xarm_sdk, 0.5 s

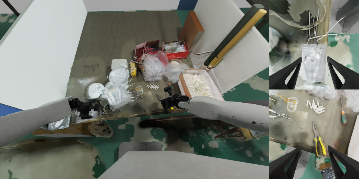R 449 -179 110, 38 16 -91, 37 -93 -1, 80. L 382 393 58, 0 -17 -99, -100 -9 1, 75. Base. Head 0 63. Camera 160 58 880, 45 0 -89, -1 -100 -1
right.set_servo_cartesian([449.2, -179.3, 109.8, -179.4, -24.3, 21.6])
right.set_gripper_position(752)
left.set_servo_cartesian([381.5, 393.1, 58.2, 179.3, -9.9, -84.8])
left.set_gripper_position(710)
base.move(0.0, 0.0, 0.0)
head.move(0.0, 62.7)

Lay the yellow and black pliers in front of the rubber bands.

right.set_servo_cartesian([455.8, -192.4, 83.4, -179.9, -23.1, 31.4])
right.set_gripper_position(736)
left.set_servo_cartesian([371.3, 398.7, 102.8, 179.9, -9.6, -84.5])
left.set_gripper_position(714)
